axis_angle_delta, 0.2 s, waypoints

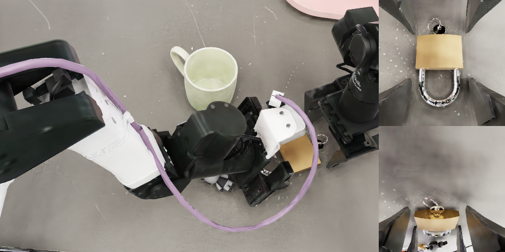R 258 -197 19, -2 -1 -100, -90 -43 2, 79. L 220 -112 19, 38 -81 -44, -91 -42 0, 84. Camera -114 -10 728, 48 5 -88, 8 -100 -1

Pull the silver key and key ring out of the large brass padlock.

right position: 0.3 0.3 -0.3; rotation: 0.82 -0.41 -0.39 1.1; gripper: 8.0
left position: 0.3 -0.4 0.3; rotation: -0.39 -0.41 0.83 0.9
